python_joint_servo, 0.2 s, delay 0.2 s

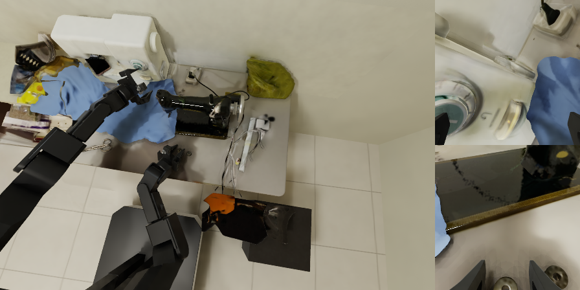R joints -18 4 33 -82 -3 -54 36, 523 -172 23, 83 -35 -43, -38 -92 3, 36. L joints 67 3 -49 21 -8 -14 -10, 771 15 144, 85 -32 -42, -52 -46 -71, 100. Camera 328 -378 891, 27 4 -96, 15 -99 0
right.servo_j([-0.309, 0.074, 0.574, -1.435, -0.060, -0.936, 0.626])
right.gripper.move(0.036)
left.servo_j([1.178, 0.059, -0.852, 0.359, -0.139, -0.249, -0.167])
left.gripper.move(0.100)

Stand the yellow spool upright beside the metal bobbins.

right.servo_j([-0.301, 0.077, 0.581, -1.425, -0.063, -0.932, 0.626])
right.gripper.move(0.038)
left.servo_j([1.182, 0.063, -0.854, 0.350, -0.142, -0.247, -0.164])
